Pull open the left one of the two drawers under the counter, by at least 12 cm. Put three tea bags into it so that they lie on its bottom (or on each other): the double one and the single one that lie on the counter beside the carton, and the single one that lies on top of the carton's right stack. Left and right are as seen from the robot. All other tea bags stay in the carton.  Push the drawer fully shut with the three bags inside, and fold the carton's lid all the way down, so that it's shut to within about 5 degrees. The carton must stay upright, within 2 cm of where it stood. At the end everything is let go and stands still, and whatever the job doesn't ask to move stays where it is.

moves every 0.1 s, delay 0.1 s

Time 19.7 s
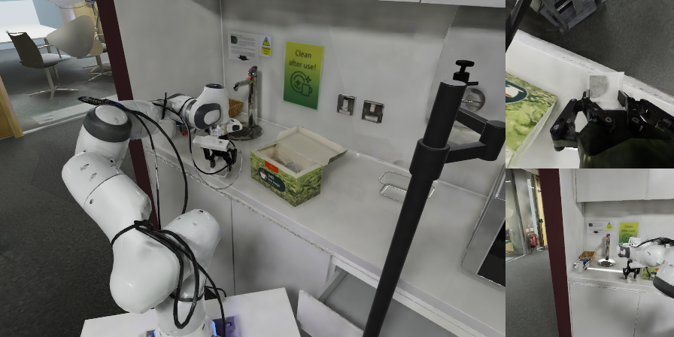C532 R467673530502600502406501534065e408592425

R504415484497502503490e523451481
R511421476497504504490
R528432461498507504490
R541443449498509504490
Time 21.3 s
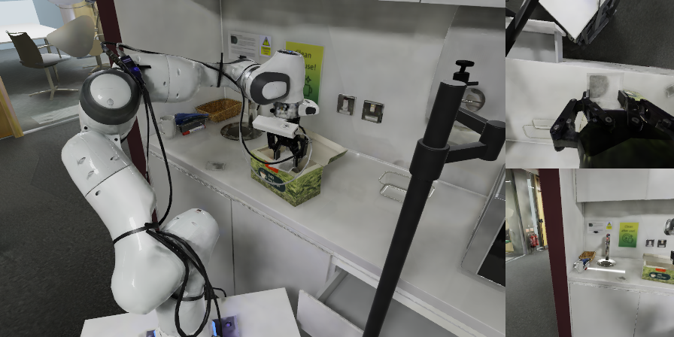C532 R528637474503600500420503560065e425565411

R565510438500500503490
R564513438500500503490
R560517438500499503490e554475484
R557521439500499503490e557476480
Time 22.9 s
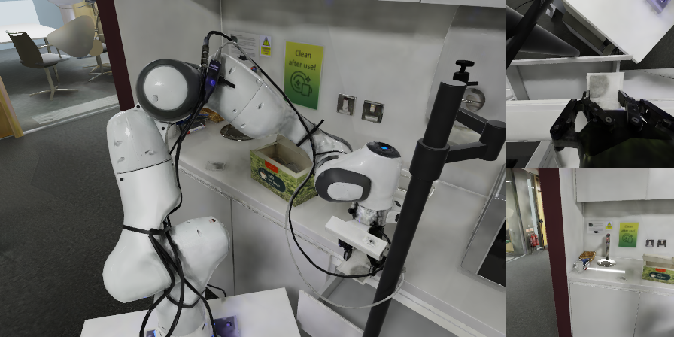C532 R568671397502600498429503570065e460552401

R500547503503496502490
R501538506505497501490
R502527507505498501490
R501538505504498501490
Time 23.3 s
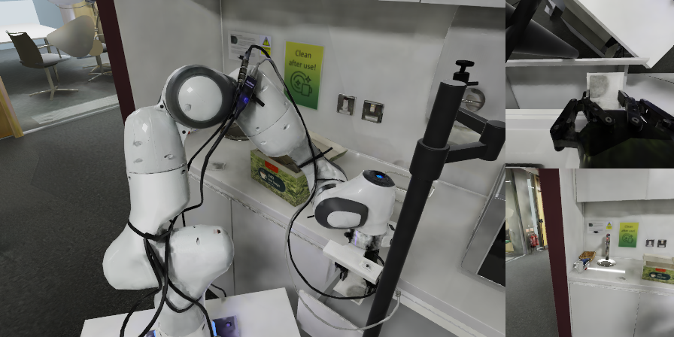C532 R568687396501600497427503569065e473552396

R500549504503498501490
R500559501501497501490
R500566496498496501490
R502570495497496501490
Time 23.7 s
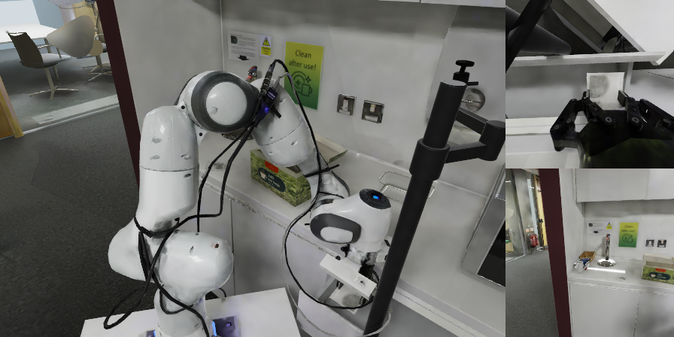C532 R567700398501600502429499570065e482556400

R504566495497495501490e545542534
R506562496498495501490e544541526
R507548497499496501490
R508535499501496500490
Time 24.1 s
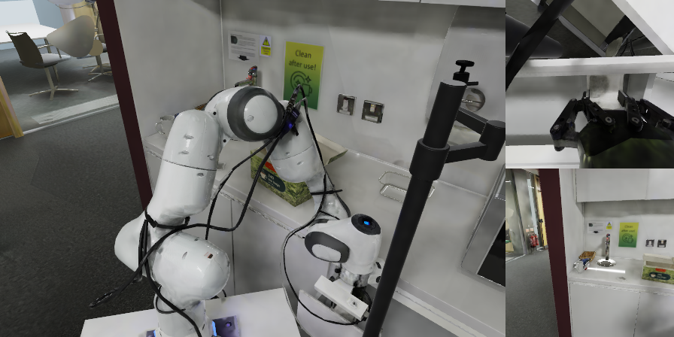C532 R565720397500600499428501570065e493567411

R509519501501496500490
R508508503502496500490
R507501503502496499516
R505498503502496499516
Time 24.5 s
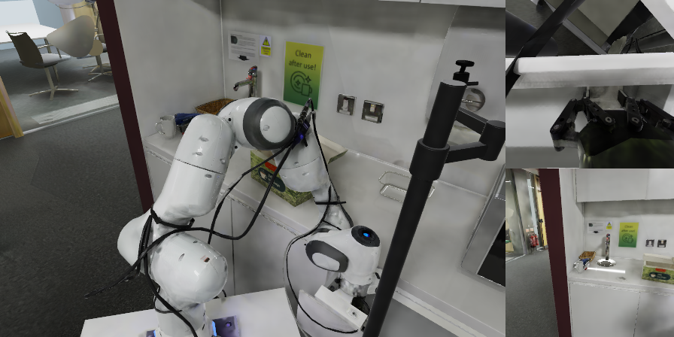C532 R566727396499600498428501570065e498573414

R504498502502496500516
R503498502502496500510
R503498502501497500500
R501498502
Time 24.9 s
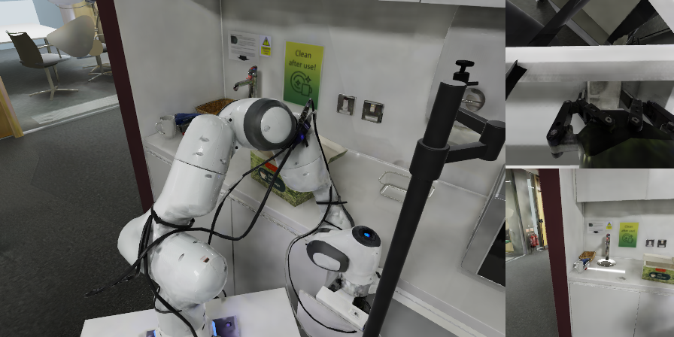C532 R567727396500600499427501568080e499573413

R500498502
R498499502
R498499501
R498499501
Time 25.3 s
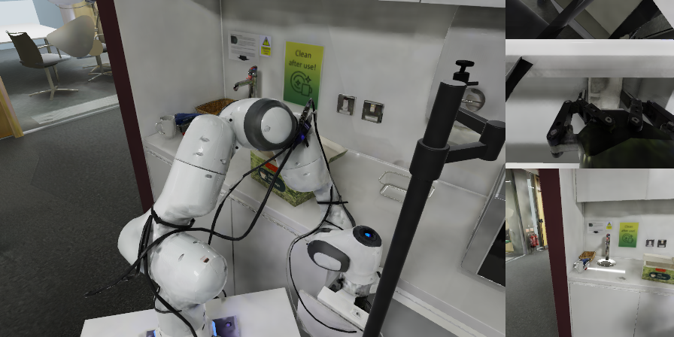C532 R568727397500600499426501567080e499573413

R498499501
R498499501
R498499501
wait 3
R499487500
R499476500
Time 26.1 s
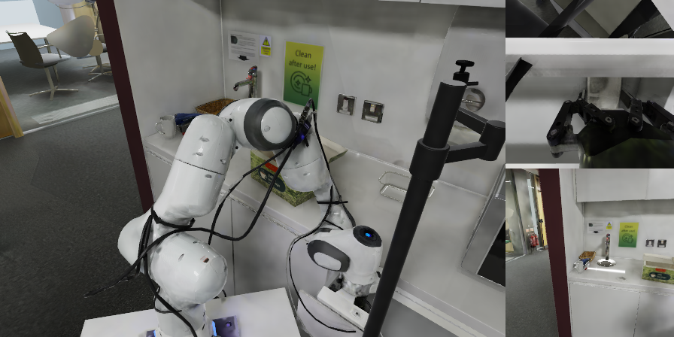C532 R568727397500600500426500567080e498572413

R499453499
R496434499
R493418500
R489410503502503501500
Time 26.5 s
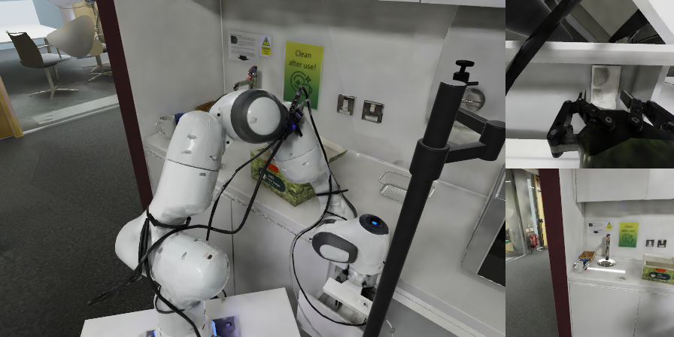C532 R571715396500600498424502565080e492566409

R486410505503503501500
R484436506504503501500
R484450511505502502500e478467401
R485462508504503501500e492479385
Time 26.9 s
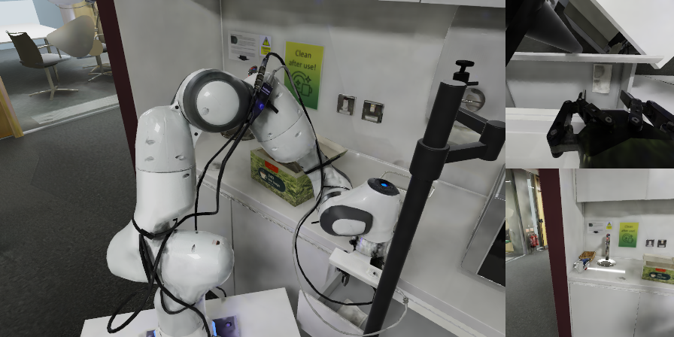C532 R570690395501600497424502565080e478553393

R488450511503503500500e490490364
R489436518505505499500e483498367
R483433532507507499500
R479432540508509498500
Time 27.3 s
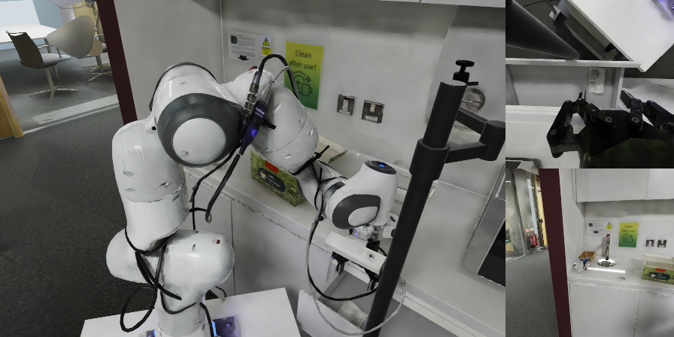C532 R565678397498600494425502566080e475548366

R470446551505511497500
R461461559501512497500
R454476565499513497500
R450485567497514498500
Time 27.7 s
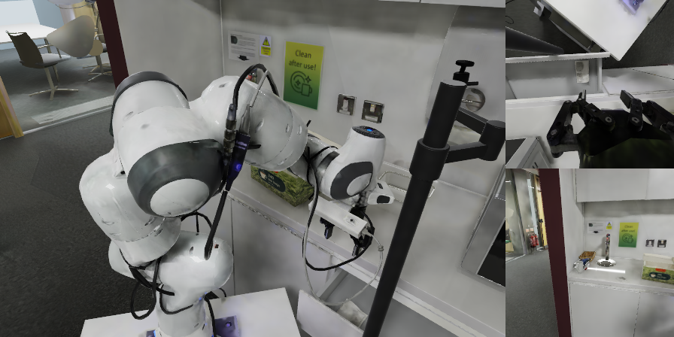C532 R556662413498600503431497572080e468550347

R449490567497514499500
R448491569497515500500
R447492571498515500500
R447494571498515500500
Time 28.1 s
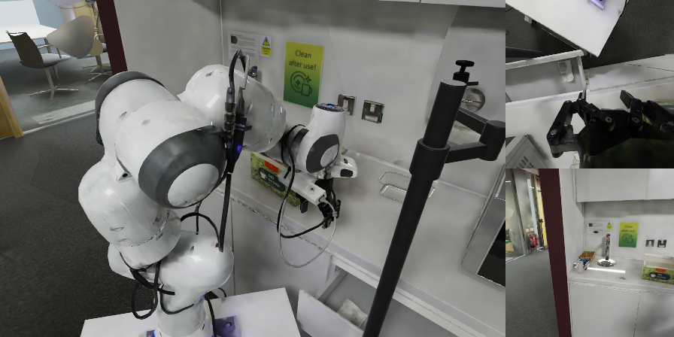C532 R541657434500600502439498580080e467549349

R448497572497516500500
R451498573497516500500
R453500575497516500500
R454501577497516500500
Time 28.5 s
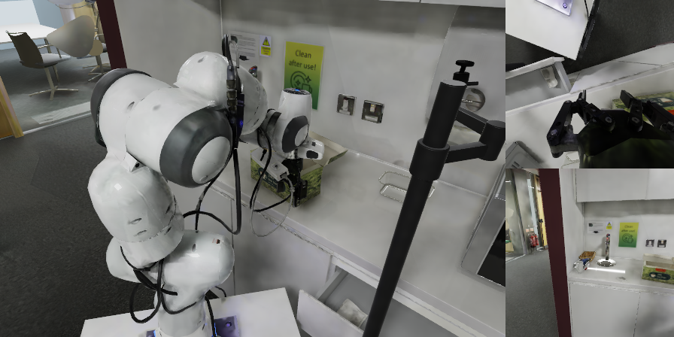C532 R523654454499600503450497587080e466547356

R454504579497516499500
R454506580496516499500
R453507582496516499500
R453508583497517499500
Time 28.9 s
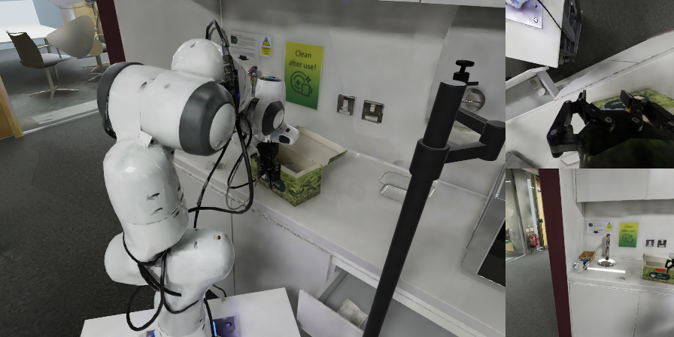C532 R508653475499600503462497592080e466546369

R452510583497517498500
R452511583496517498500
R451514583496516499500
R450516583496516499500
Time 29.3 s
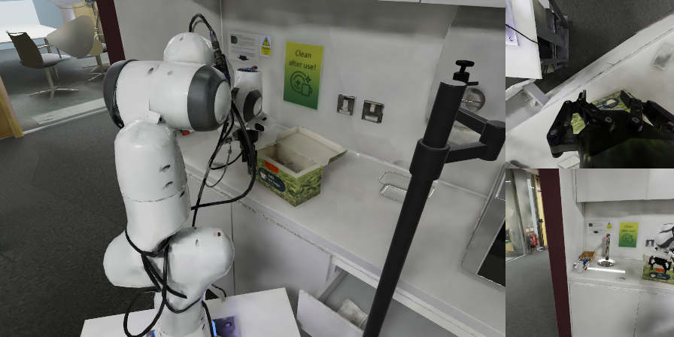C532 R493653497499600503475497597080e462548386

R450520583496516499500
R449522582496516499500
R450525579496515499500
R452526576496515499500e482544573
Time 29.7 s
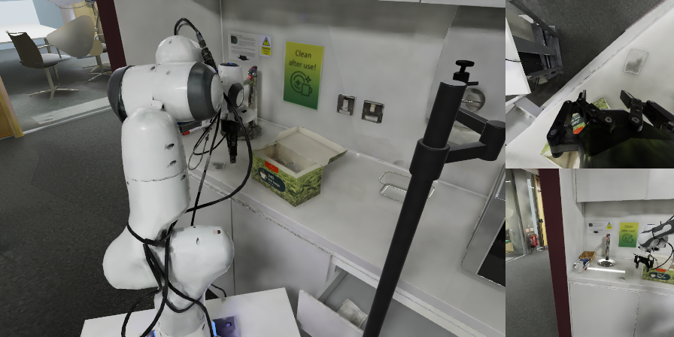C532 R478655518499600503488497599080e457553404

R458526567496513499500e485544565
R464526560497512499500
R474523547497510500500
R481521537497509500500
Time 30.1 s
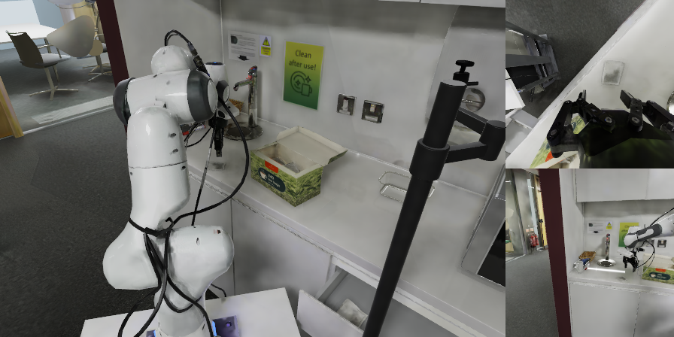C532 R465658536500600502498498600080e453562418

R487517524497506500500
R491515516497505500500
R493513510498504501500
R493512506498504501500
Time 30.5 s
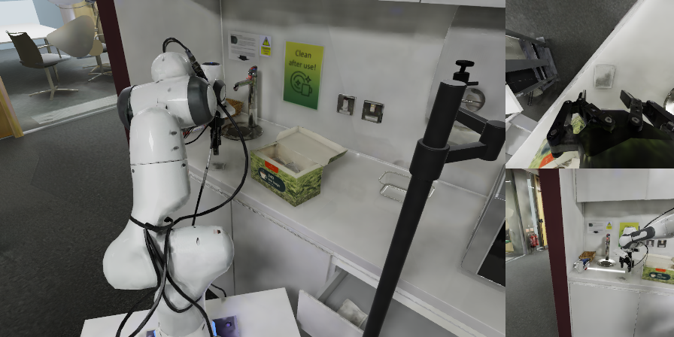C532 R463660542501600502502498600080e451567424

R493512505498503501500
R493513504498503501500
R494512504498502500500
R496510504
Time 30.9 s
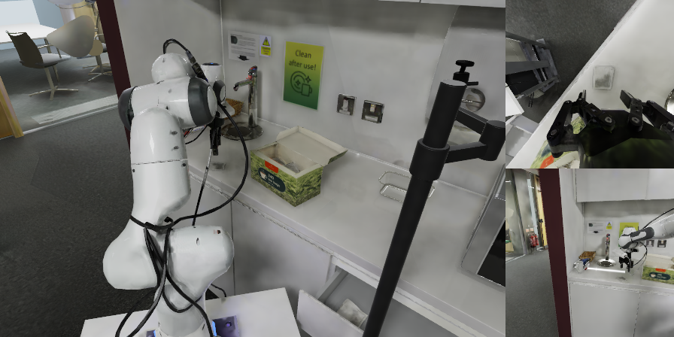C532 R462661543500600501504499600080e451568425

R498505503
hold
R501498500
R501497498
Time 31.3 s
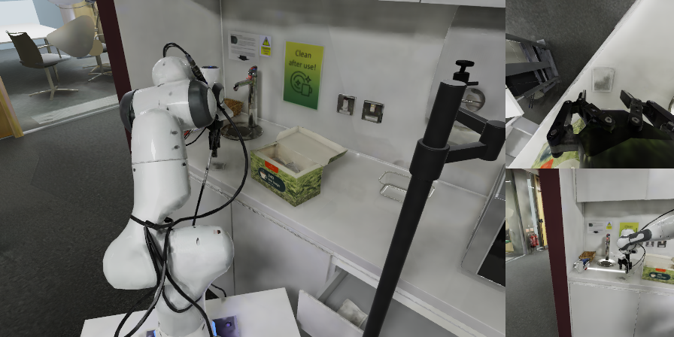C532 R461664544501600500505500600080e451570427

R501498498
R500499497
R499499497
R499499497
R499499497
R499499497
R499499497
R499499497
R500499497
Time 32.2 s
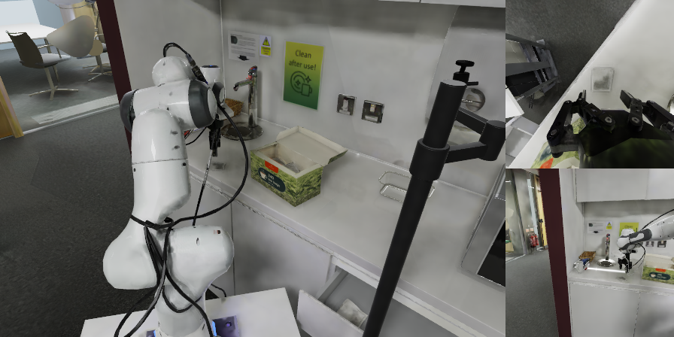C532 R462663544501600500505500600080e451570427

R500500497
R500501498
hold
hold
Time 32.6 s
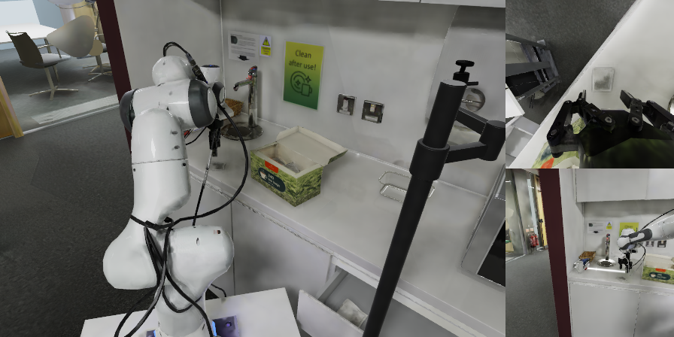C532 R462663543500600500505500600080e451569427

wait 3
R498509503500501500500
R496518506
R494529509501502500500
R493539513501503500500
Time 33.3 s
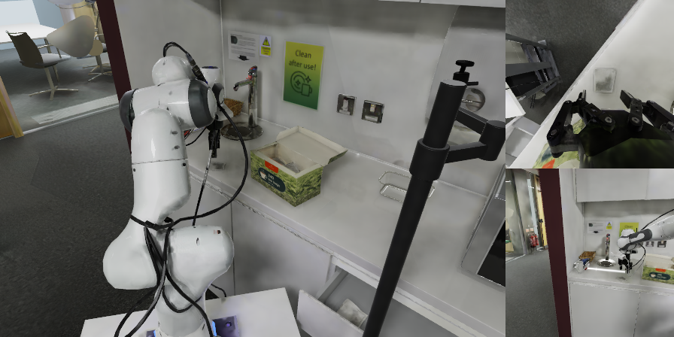C532 R461665543500600499505501600080e451570427

R494542513501503500500
R496542513501503500500
R499534511501503499500
R500527510501503499500
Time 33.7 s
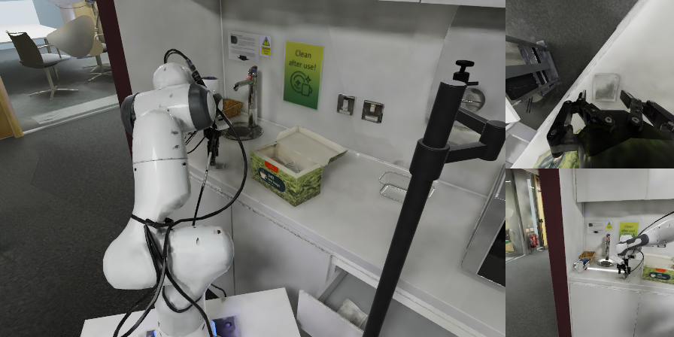C532 R459675544500600498505502600080e450573430

R500519509502503500500
R500515509502502500500
R500513508
R500513507
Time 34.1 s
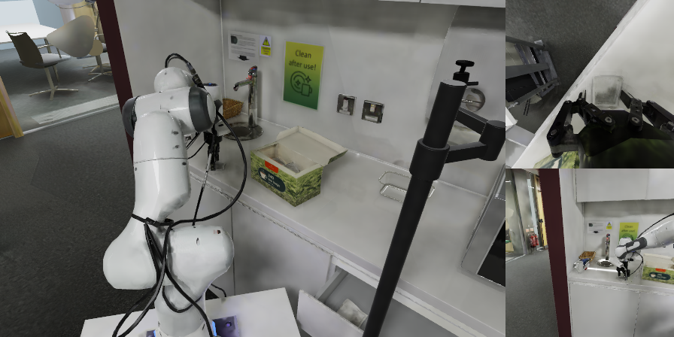C532 R459680544500600499506501600080e449575432

R500511507
R500509507
R500507508
R500506508
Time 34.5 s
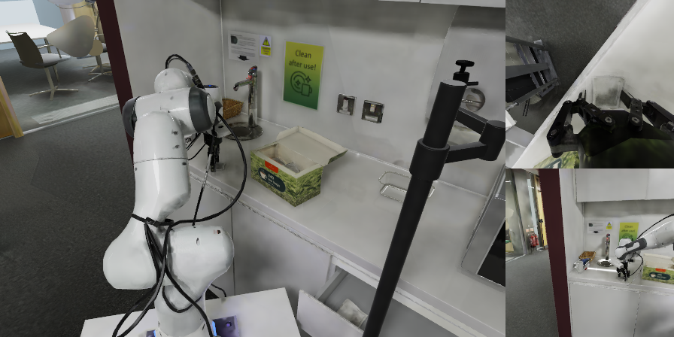C532 R459682544500600499506501600080e449576432

R500506507
R500504506
R500502505
R500500504
